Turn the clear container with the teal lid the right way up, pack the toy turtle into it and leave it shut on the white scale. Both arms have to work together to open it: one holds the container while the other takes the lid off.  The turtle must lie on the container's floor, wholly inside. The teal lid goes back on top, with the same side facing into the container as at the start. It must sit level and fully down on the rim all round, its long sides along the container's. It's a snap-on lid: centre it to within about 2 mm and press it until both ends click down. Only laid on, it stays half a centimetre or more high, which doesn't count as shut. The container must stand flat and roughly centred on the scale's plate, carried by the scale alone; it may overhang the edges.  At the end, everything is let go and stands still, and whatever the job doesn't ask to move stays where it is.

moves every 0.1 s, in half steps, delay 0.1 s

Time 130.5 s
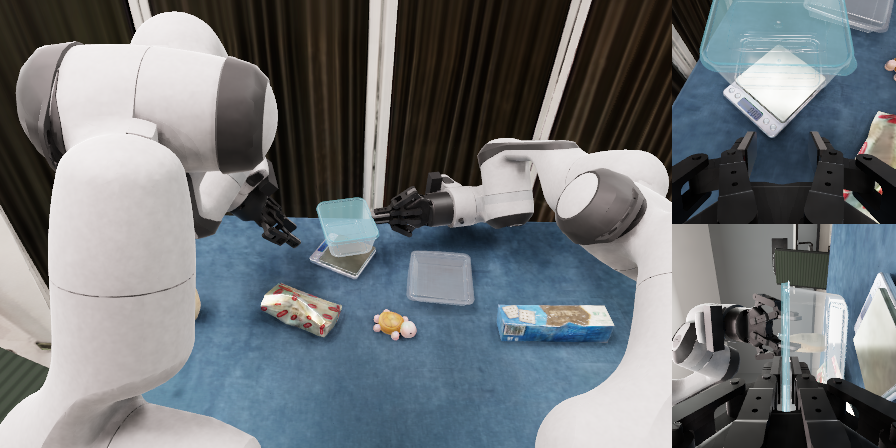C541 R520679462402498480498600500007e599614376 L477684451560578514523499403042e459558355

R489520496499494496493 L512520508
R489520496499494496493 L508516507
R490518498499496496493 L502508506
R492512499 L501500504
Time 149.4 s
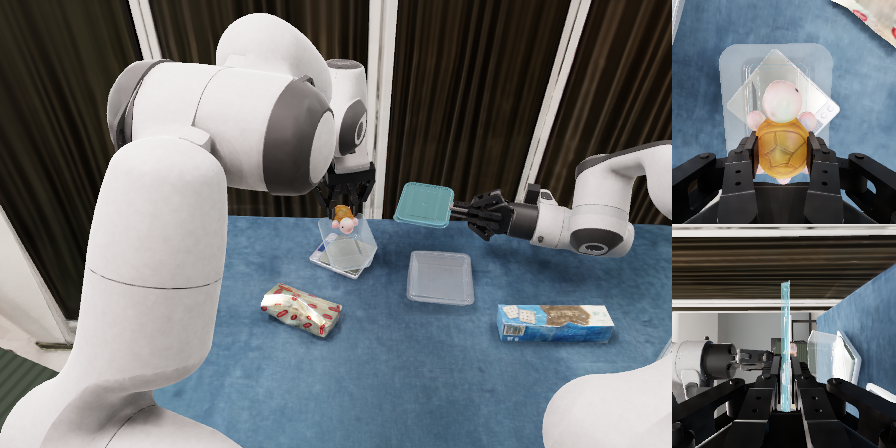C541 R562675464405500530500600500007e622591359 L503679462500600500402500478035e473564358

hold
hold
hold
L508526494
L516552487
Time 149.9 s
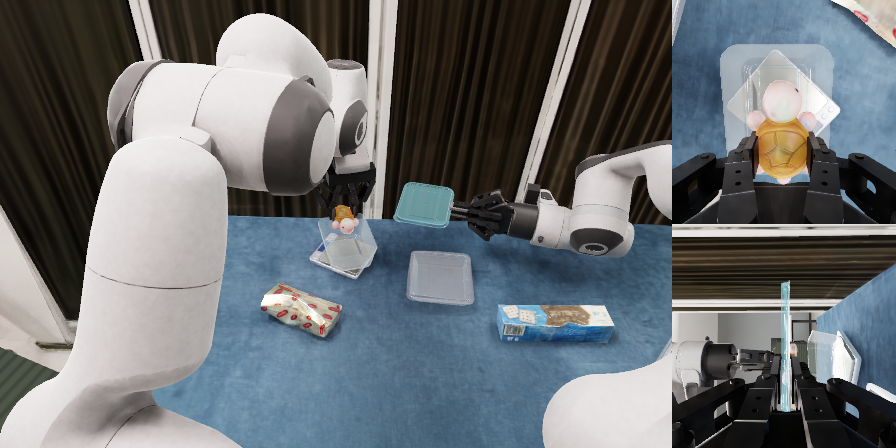C541 R562675464405500530500600500007e622591359 L503679462500600499402500478034e474565359

L514576489
L509592495
L503584500
L500570503
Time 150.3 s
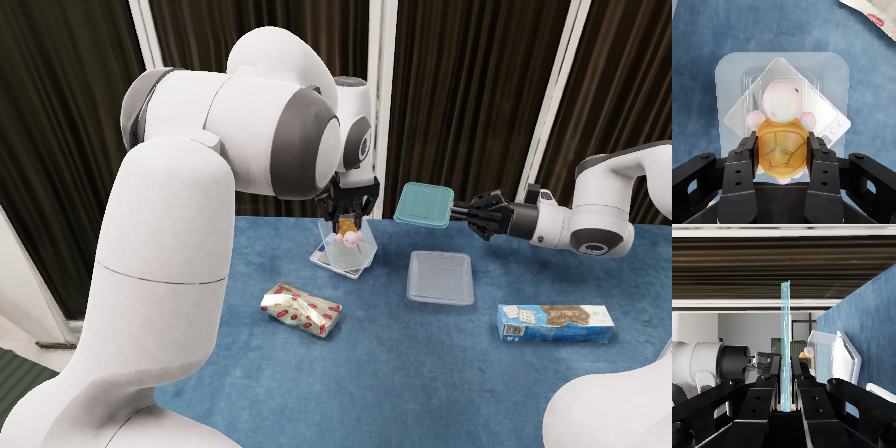C541 R562675464405500530500600500007e622591359 L505688460500600497402499478034e475568361

L499546506507498499490
L499528506507498499490
L502514506507500499490
L501506504
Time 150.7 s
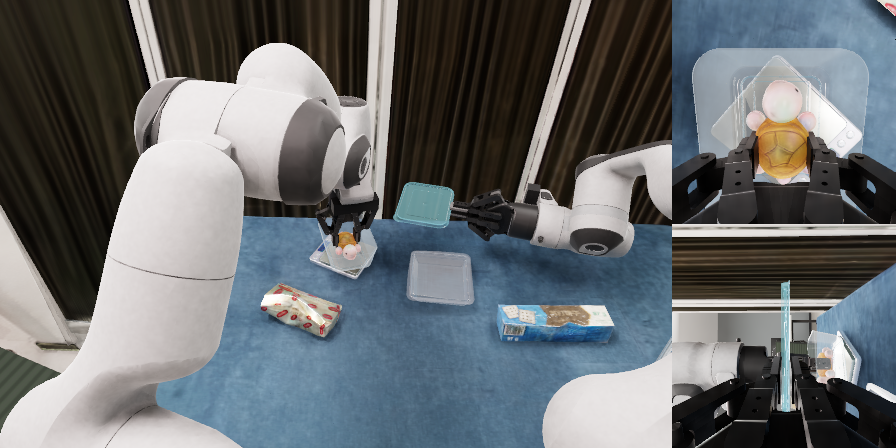C541 R562675464405500530500600500007e622591359 L505696460499600497403499477034e476572364

L501502504
L501502504
L501502504
L501502504
hold
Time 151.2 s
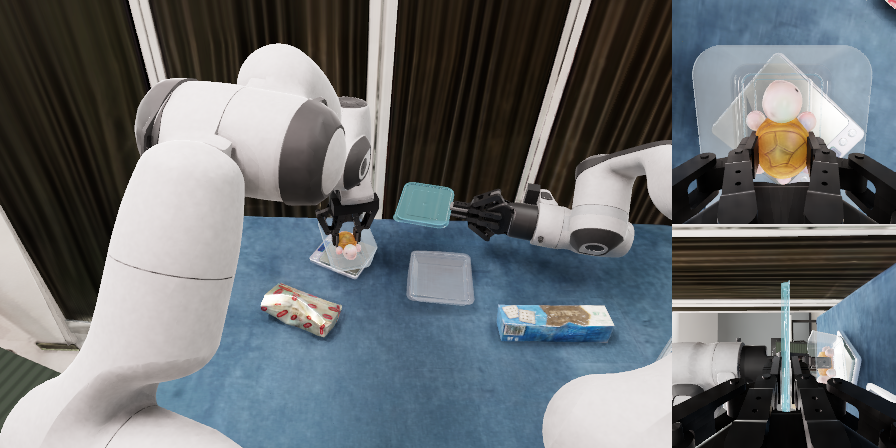C541 R562675464405500530500600500007e622591359 L505696460499600499403499478034e476572364

L499504498
L499502496
L499500496
L500498497
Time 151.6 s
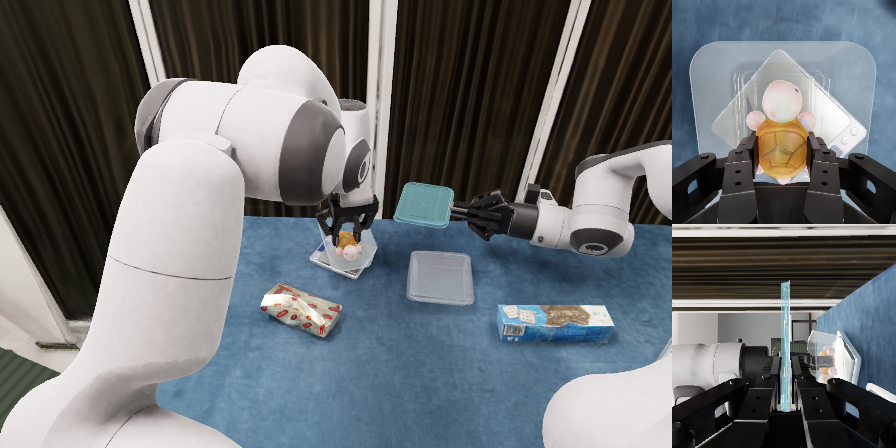C541 R562675464405500530500600500007e622591359 L505697461500600500403500478034e476572364

L500496497
L499496498
L499496498
L497496500
L497496500
L497496500
L497496500
L497496500
L497498497
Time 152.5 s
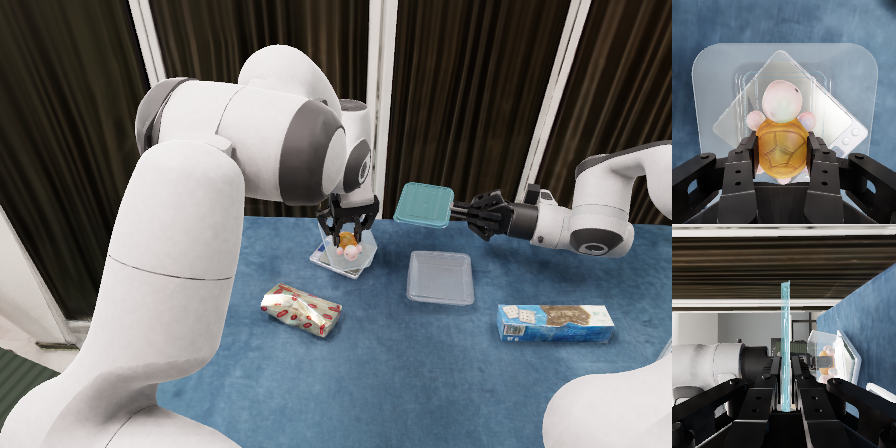C541 R562675464405500530500600500007e622591359 L505697460500600500403500478034e476572364

hold
hold
hold
hold
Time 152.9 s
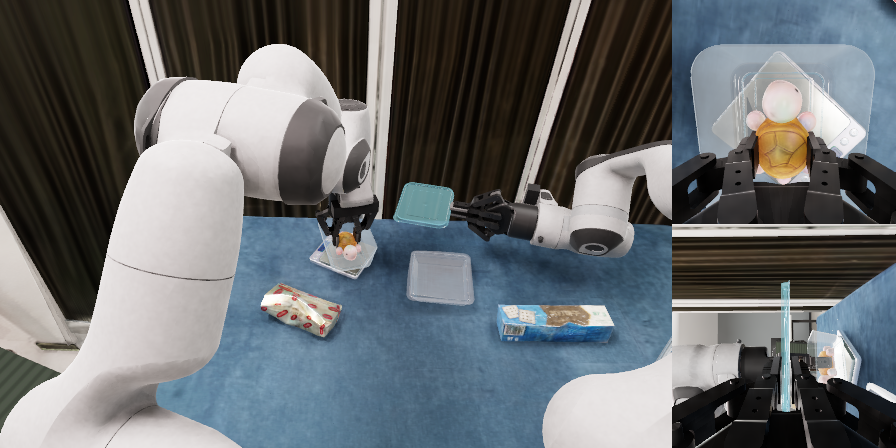C541 R562675464405500530500600500007e622591359 L505697460500600500403500478034e476571364

L500500500500500500516
L500500500500500500516
L500500500500500500516
L500500500500500500509
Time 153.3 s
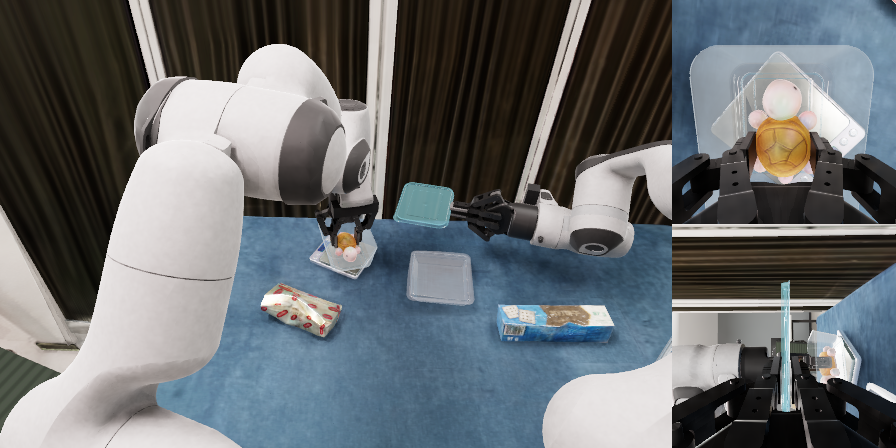C541 R562675464405500530500600500007e622591359 L505697460500600500403500478045e476571364

hold
hold
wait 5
R496502501500498500493 L501460502
R488502502500496500493 L500418503
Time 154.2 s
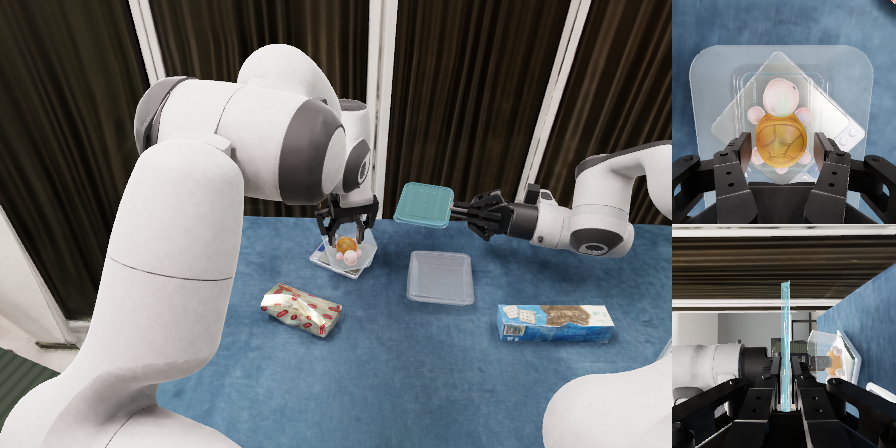C541 R562675464405500530500600500007e622591359 L505696460500600500403500478050e476571363

R468506502501488502493 L498374510
R448508503500480500493 L494344515
R422514509500472500493 L492352519
R405518520501466502493 L492370522
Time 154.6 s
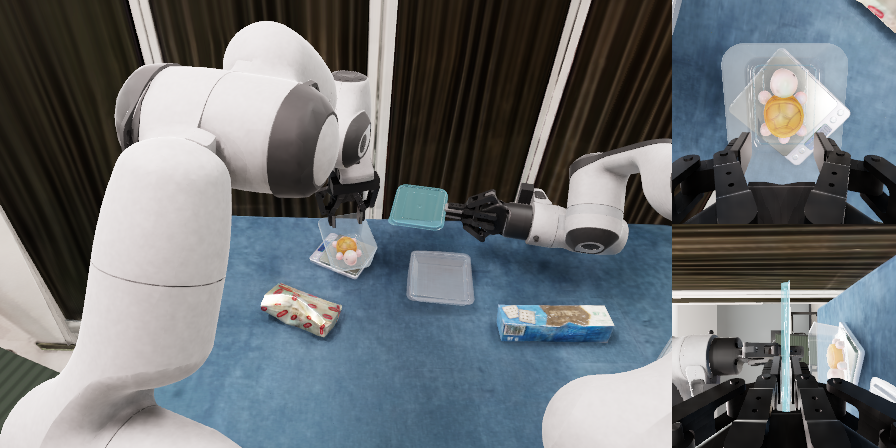C541 R558675462403501524501600500007e620592361 L505680462500600502403501478050e474565359

R394526524500462503493 L494422518
R390532529501462504493 L496466511
R394542524501462504493 L498496507493500501500
R398546520501462504493 L499508506493500501500
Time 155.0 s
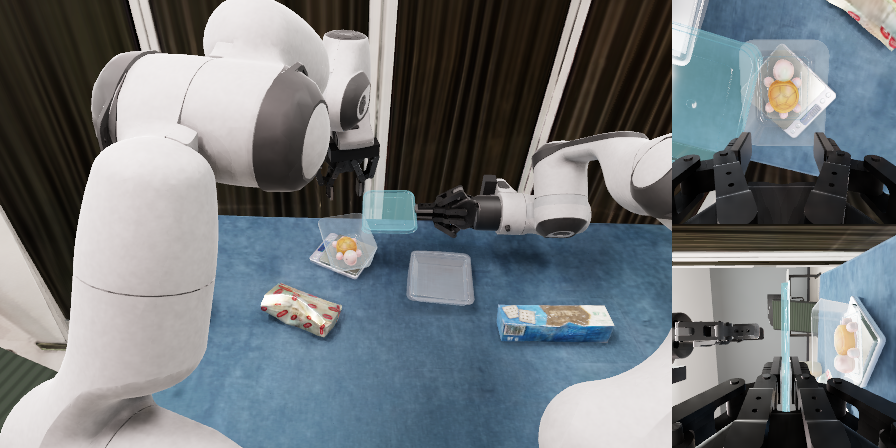C541 R540675462400502504502600500007e612597367 L504666464500600502403501478050e472561355

R408552513499464506493 L499508508
R415554509499466506493 L500506510
R436550510499472506493 L502506512
R453544512501480504493 L503504510
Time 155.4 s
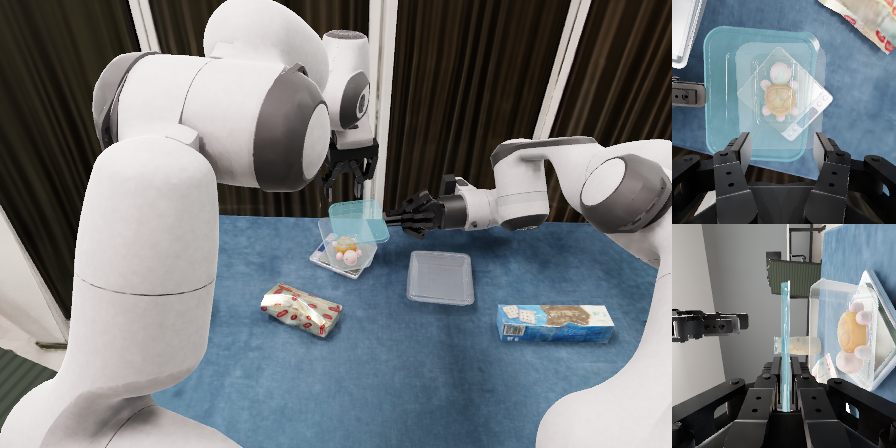C541 R524679460401501484501600500007e603608373 L503666464500600500403500477050e472561356

R480534516500488503493 L505502506
R498524520 L505500503
R508518519 L504500499
R511516520
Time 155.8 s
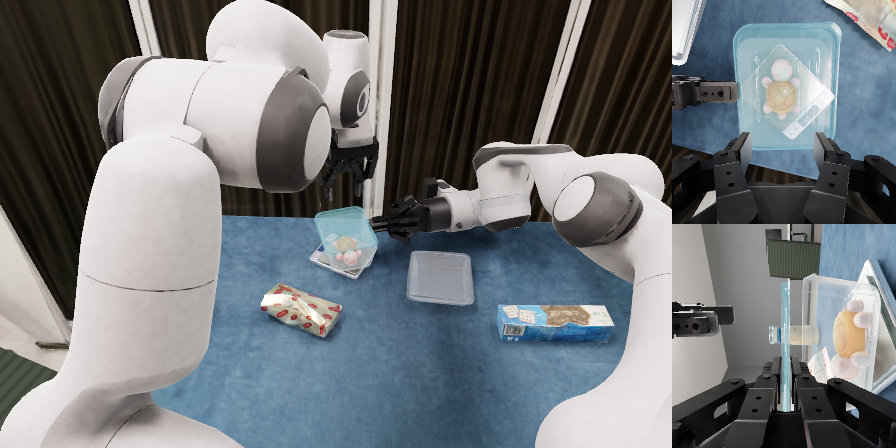C541 R519682459403501477501600499007e598616376 L504667465500600499403500477050e472563357

R508514517
R504516515
R503514513
R501508514
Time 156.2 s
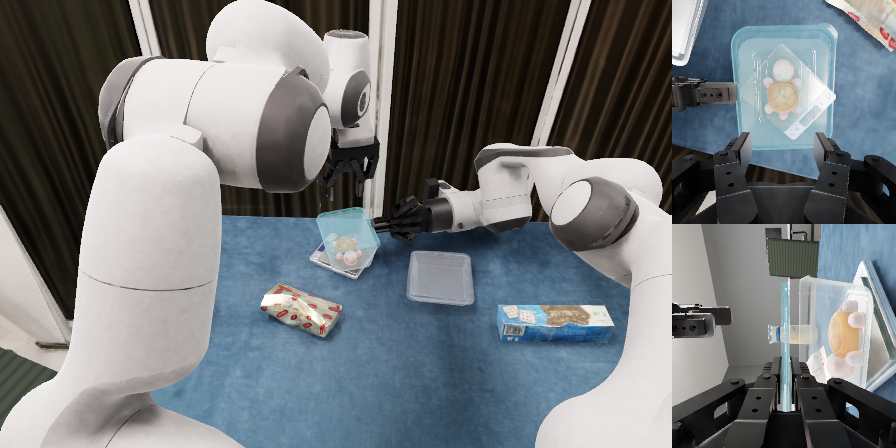C541 R520684460403500476501600499007e598619376 L504667465500600499403500477050e472563357

R503500513
R503492510
R502490506
R500490503
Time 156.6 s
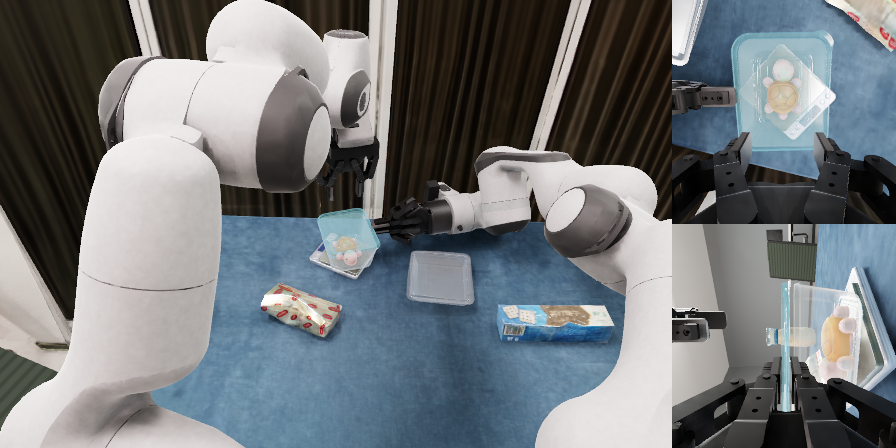C541 R520685462403500477500600499007e597622376 L504667465500600499403500477050e472563357

R499494498
R499498496
hold
hold
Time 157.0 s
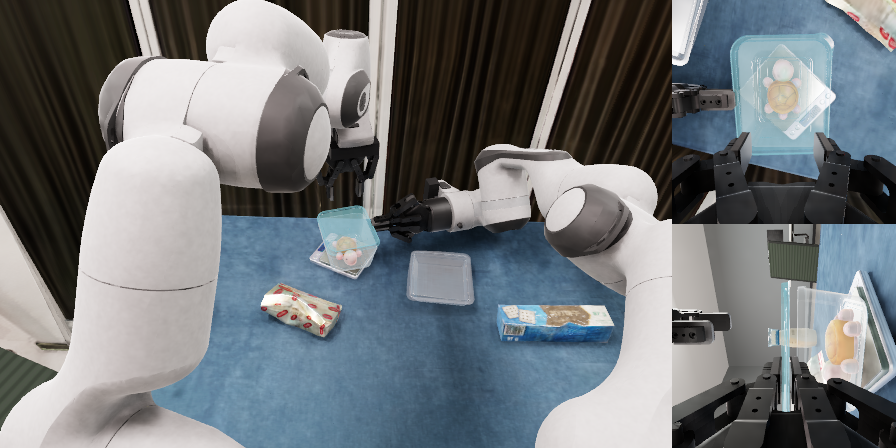C541 R520684462403500477500600500007e597622376 L504667465500600499403500477050e472563357

hold
hold
hold
hold
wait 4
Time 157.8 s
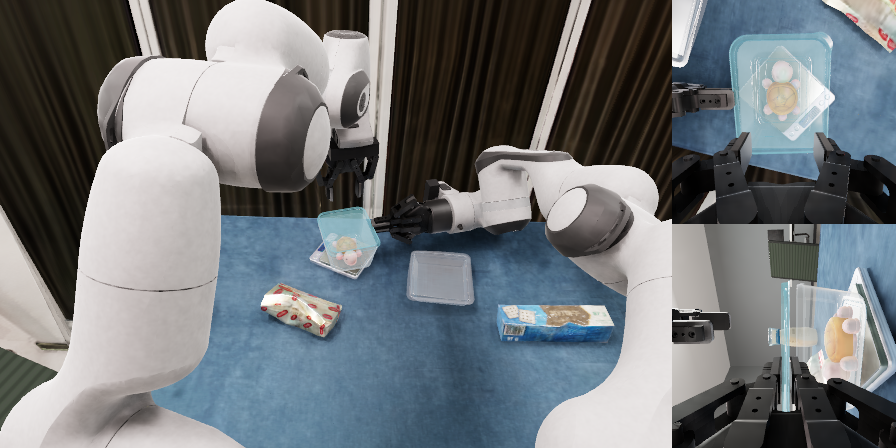C541 R520685461403499477499600499007e597622376 L504667464500600499403500478050e472563357

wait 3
R498504501502502499493
R498508501
R498512501
R498514501503504497493
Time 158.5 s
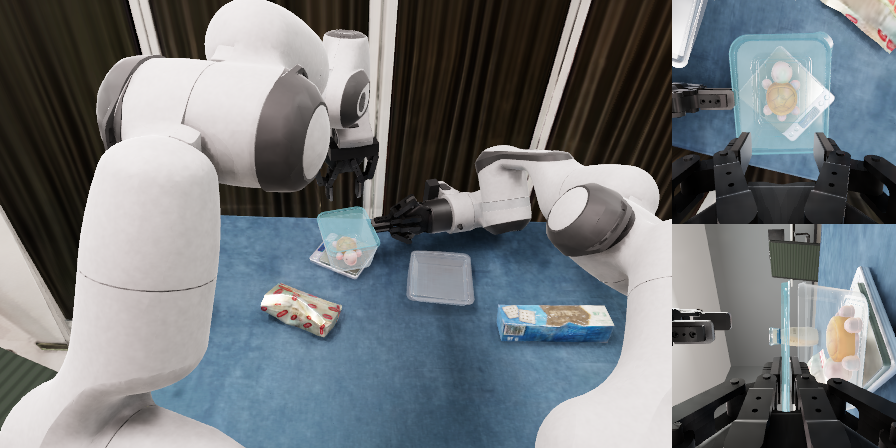C541 R520684461403499477499600499007e597621376 L504667464500600499403500478050e472562357

R497512503
R498510504
R500506503
R500506503
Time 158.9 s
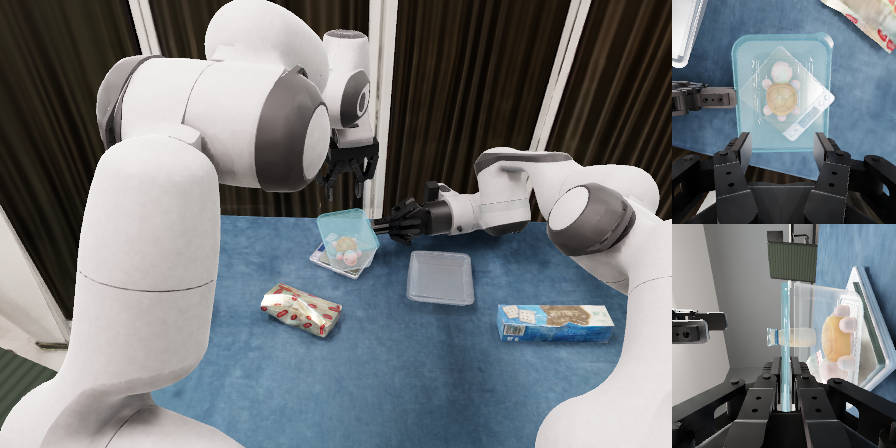C541 R520685461403500477500600499007e598621376 L504667464500600499403500478050e472562357

R500506503
R500504503
hold
hold
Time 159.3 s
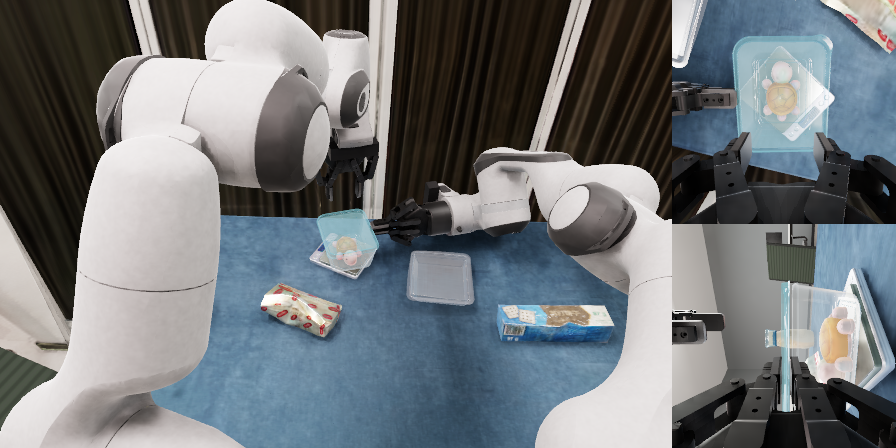C541 R520686461402500478500600500007e598621376 L504667464500600499403500478050e472562357

hold
hold
L502526493500500500460
L505550483500500500460
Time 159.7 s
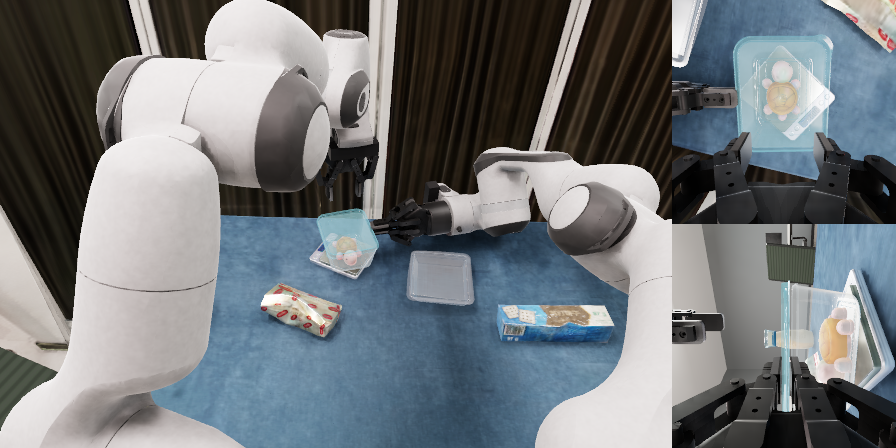C541 R520686461402501478500600500007e598621376 L504667464500600500403500478049e472562357

L507572474500500500460
L509582470500500500463
L509578472500498500473
L508570478501498502483
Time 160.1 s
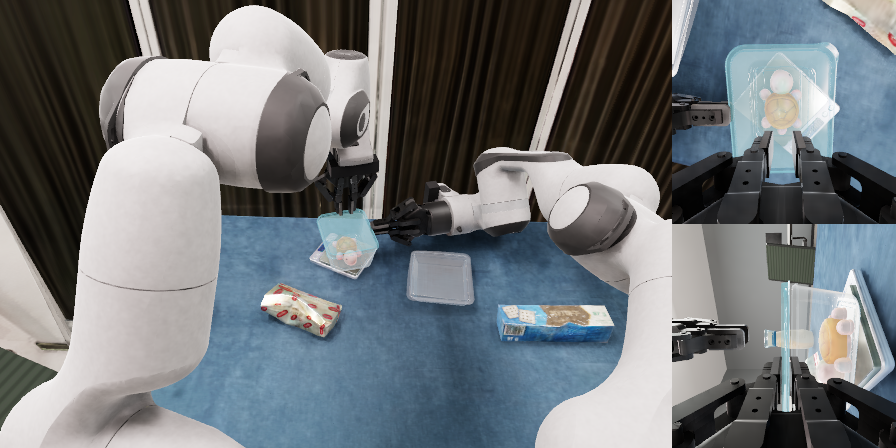C541 R520686461402501478501600500007e598621376 L504676461500600500402500478012e473563357

L506552488501498502493
L505540496
L503534500
L503532503
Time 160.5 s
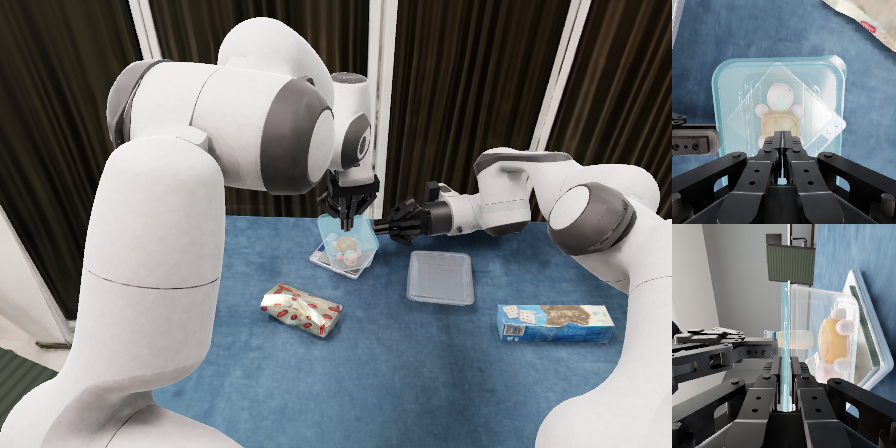C541 R520686461402500478500600500007e598621376 L505683458500600500402500479001e473564358

L501536502498496501499
L503540500
R497496500 L500538500
R496492501 L500538500
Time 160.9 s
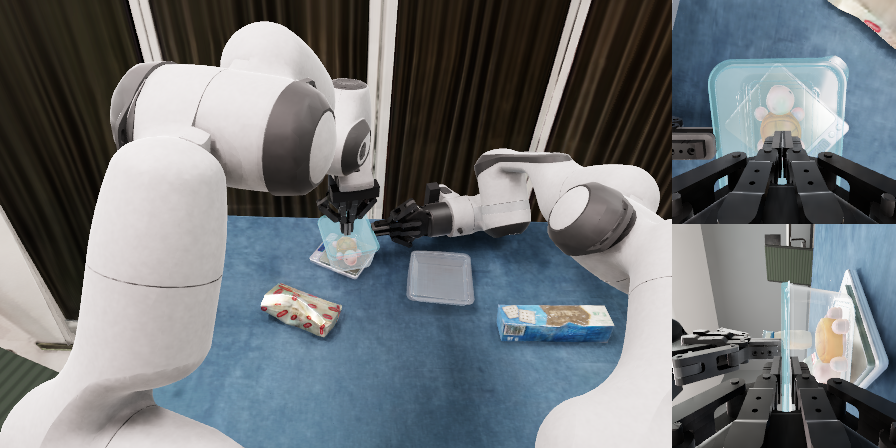C541 R520687461402501479501600500007e598621376 L505686458500600500402500479001e474565359

R496494501500500503514 L500538500
R496494501500500503510 L500538500
R505494503500500503509 L500544500497496503499
R514498502 L502546499497496503499
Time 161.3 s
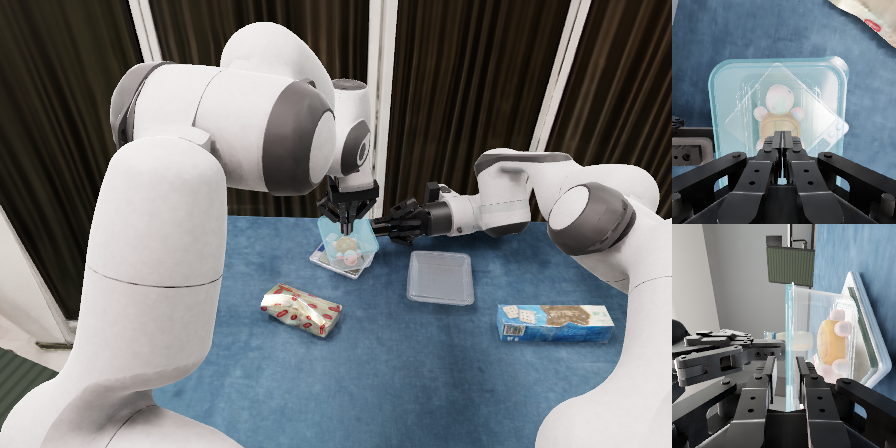C541 R520686462402500479500600500017e598621376 L505686458500600500402500479001e474565359

R527502504 L502552499495496504499
R532500505 L500558497495496504499
R533498506 L499560496495496504499
R538494508 L496562495495496504499
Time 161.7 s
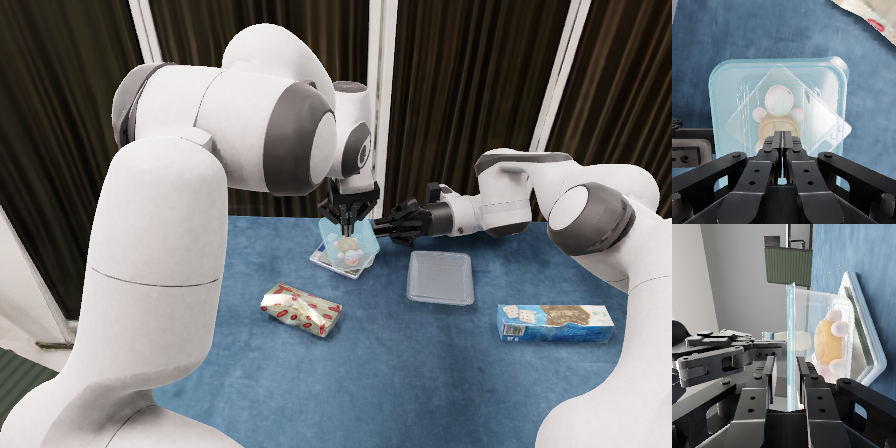C541 R521687462402501479501600500017e598620376 L505687458501600500402501479001e474565359

R540492509 L493564495494496505499
R543492509 L493568495494496505499
R544494511 L495570494494496505499
R536504507 L495572494494496505499
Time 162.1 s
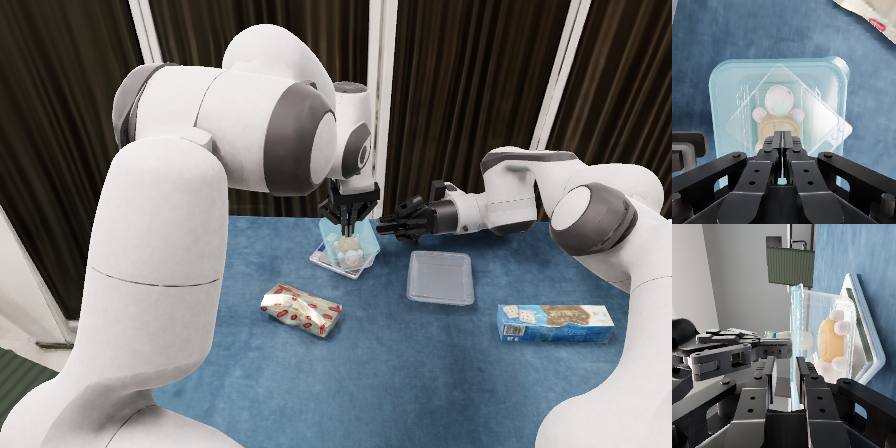C541 R524685463402501480500600501017e599621376 L505687458501600500402501479001e474565359

R522510502 L494574492494496505499
R516514500 L494574492494496505499
R512516498 L494574492494496505499
R512518498 L494574492494496505499
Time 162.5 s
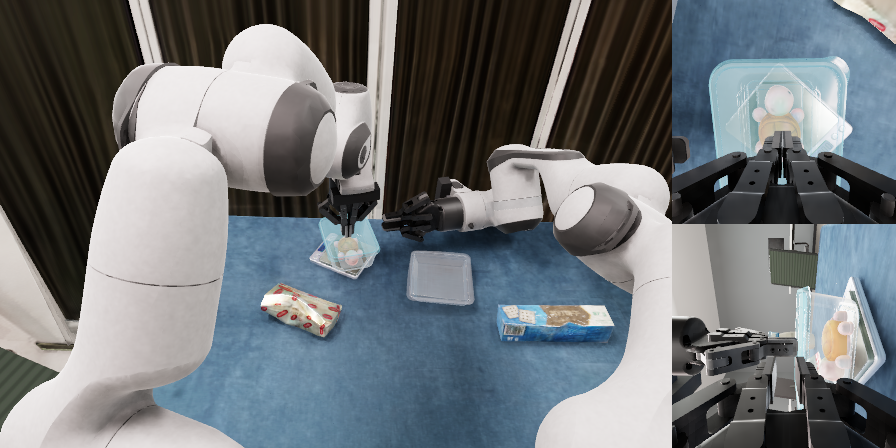C541 R526684463402500480500600502017e600621376 L505687458501600500402501479001e474565359

R512518498 L494574492494496505499
R512518498 L494574492493496503499
R510518500 L494574492493496503499
R510514502 L494574492493496503499
R505506503 L494574492493496503499
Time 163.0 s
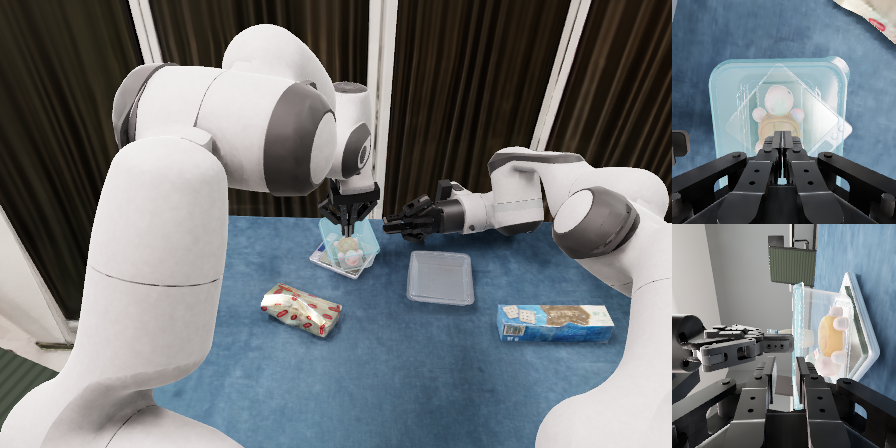C541 R527685463402500479500600500017e600622376 L505687458501600500402501479001e474565359

R501500504 L494574492493496503499
R498496504 L495574494493496503499
R495494504 L495574494494496505499
R494496502 L495574494493496503499
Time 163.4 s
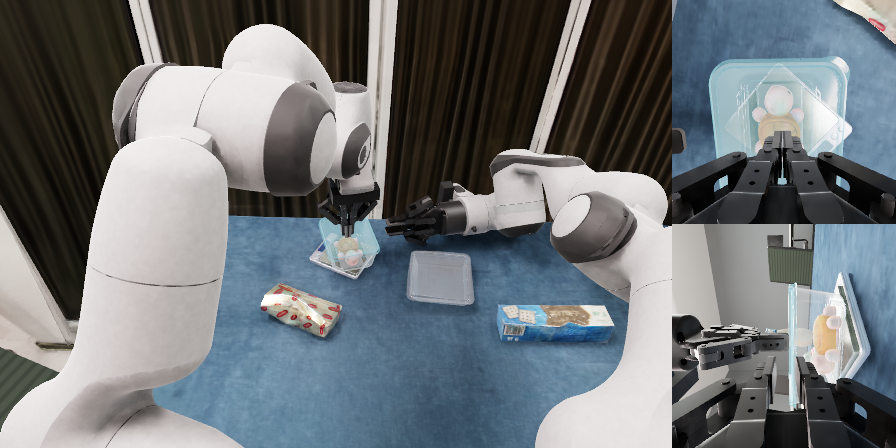C541 R528687463402500479500600500017e600624376 L505687458501600500402501479001e474565359

R494498499 L495574494493496503499
L495574494493496503499
L495574494493496503499
L495574494493496503499
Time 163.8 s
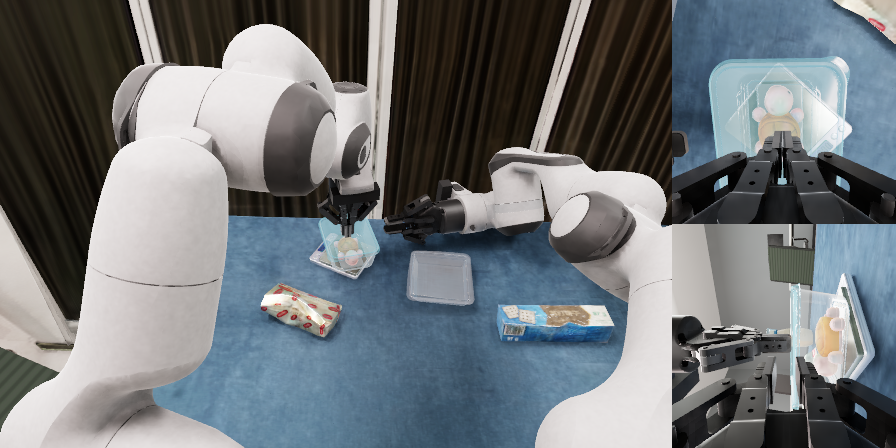C541 R527686463402500478500600500017e599624376 L505687458501600500402501479001e474565359

R508500501500500500534 L496548495495494504499
R515498503500500500534 L497520497497494503499
R522496505500500500530 L499502498
R527494504500500500521 L500482500498494501499
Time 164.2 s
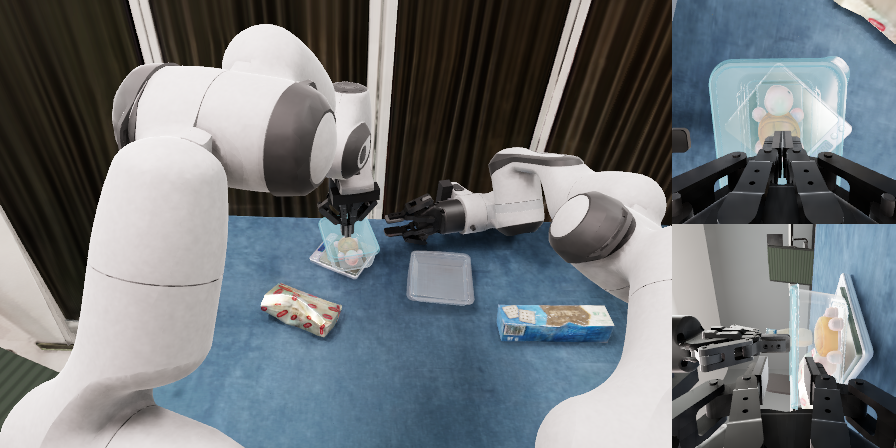C541 R528686464402500478500600500034e599625376 L505687458501600500402501479001e474565359

R529494505500500500512 L500460503498494501540
R529494505 L498440507498494501540
R525496503 L494414515497494503540
R521496501 L490394523497494503540
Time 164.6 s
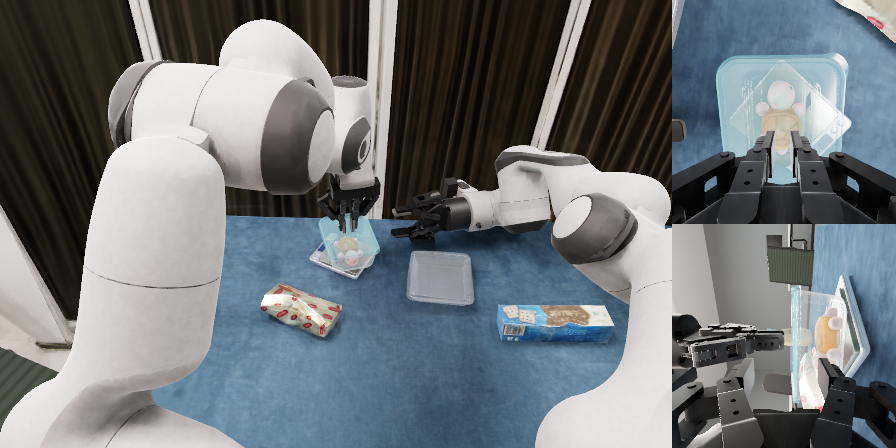C541 R531686465402500479500600500051e600625375 L506683459501600502402501479019e473564358

R516498500 L489402524495494504536
R512498498 L489418522495496504527
R509498498 L490452513495496504518
R507500499 L494478505495496504509
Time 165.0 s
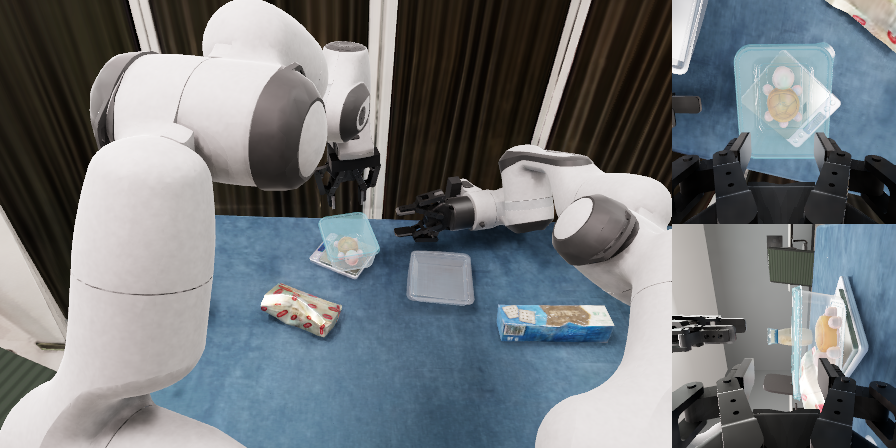C541 R533685465402500479500600500051e601626375 L505669462502600502402502479055e472561355

R507500499 L494494499494496505500
R507500499 L496500498493496503500
R506500498 L494498499493496503500
R504500499 L496498501495496504500
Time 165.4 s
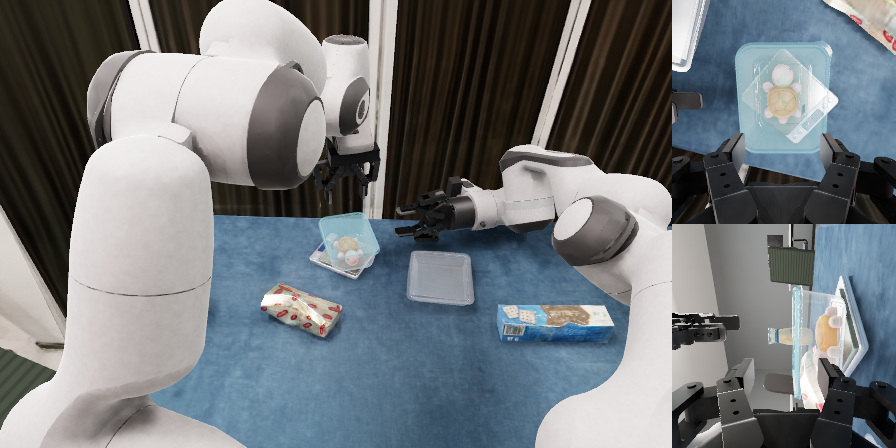C541 R533685465402500479500600500051e601626375 L505667462501600502402502479060e471560355

L498498504
L499500506
L501504504
L501506504
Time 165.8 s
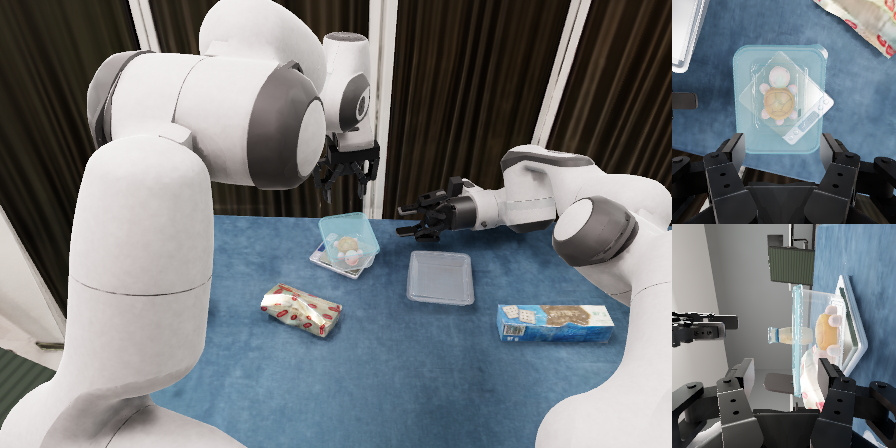C541 R534685465402500478500600500051e601626375 L504667462500600500403500477060e471561355

L503504503
hold
hold
hold
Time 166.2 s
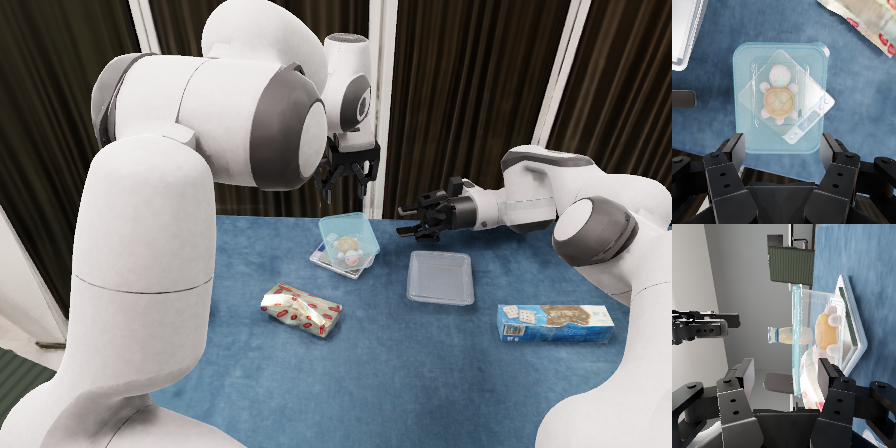C541 R534685465402500478500600500051e601626375 L504667463500600500403500477060e472561356

hold
hold
hold
hold
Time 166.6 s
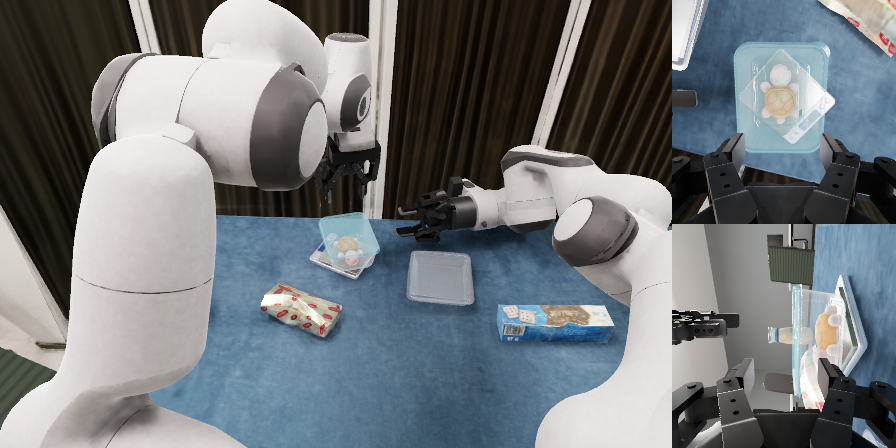C541 R534685465402500478500600500051e601626375 L504667463500600500403500477060e472561356

hold
hold
hold
hold
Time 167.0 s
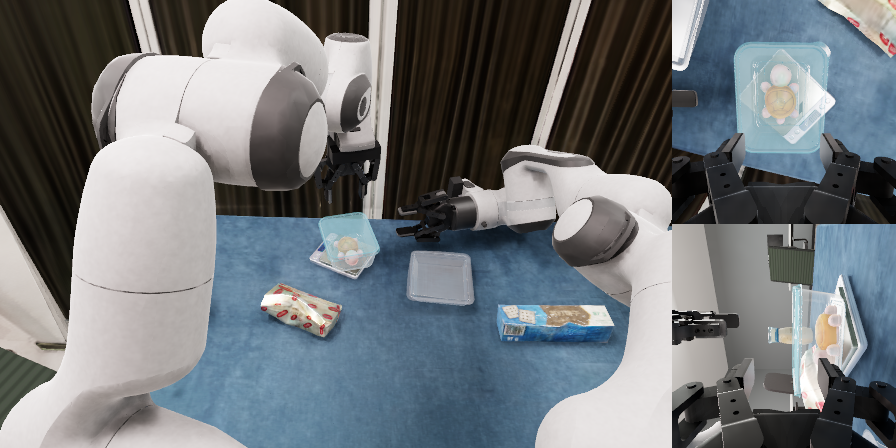C541 R534685465402500478500600500051e601626375 L504667463500600500403500477060e472561356

hold
hold
hold
hold
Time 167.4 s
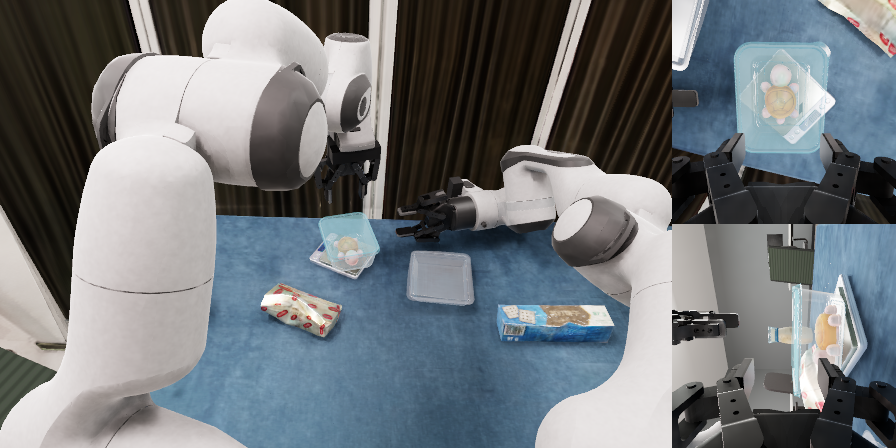C541 R534685465402500478500600500051e601626375 L504667463500600500403500477060e472561356

done
